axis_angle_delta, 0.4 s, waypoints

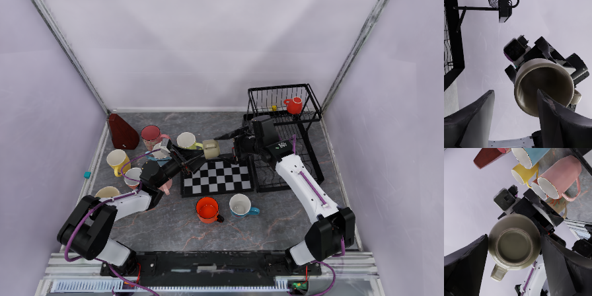R 351 -35 279, 42 70 -57, -66 -19 -72, 61. L 338 30 242, 64 -76 10, 0 13 99, 48. Camera -94 -40 981, 53 0 -85, 0 -100 0

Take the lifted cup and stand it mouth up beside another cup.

right position: 0.0 0.0 0.0; rotation: -0.60 -0.26 -0.76 0.1; gripper: 4.1
left position: 0.9 -1.7 0.3; rotation: -0.60 -0.09 0.80 0.4; gripper: 4.8
